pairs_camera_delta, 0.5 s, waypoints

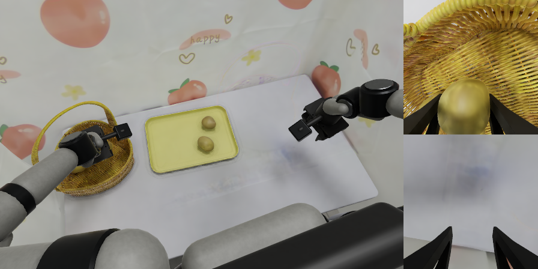R 324 -7 756, 0 46 89, -49 -77 40, 43. L -316 46 826, -10 20 98, 44 89 -14, 46. Camera 822, 0 -47 -88

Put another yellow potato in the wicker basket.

R: position x=-3 y=+1 z=+0 rotation rx=+0.1 ry=-0.2 rz=-0.1 grip=+2 | L: position x=-4 y=+0 z=+41 rotation rx=-0.1 ry=-0.6 rz=-0.6 grip=-13
